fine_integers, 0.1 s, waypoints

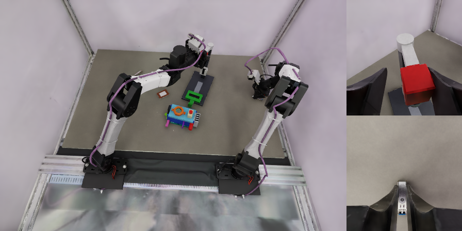R 438 -464 18, 19 46 -87, 91 -41 -2, 12. L 526 -130 235, 73 -68 2, -68 -73 0, 64. Camera -192 -1 869, 49 1 -87, 4 -100 2
43777,-46368,1782,-23406,-15017,-6068,1215,52568,-13042,23483,17613,-6967,17998,6430

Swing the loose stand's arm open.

43734,-46343,1871,-23425,-15011,-6038,0,54261,-10857,22411,17978,-6979,17774,6424
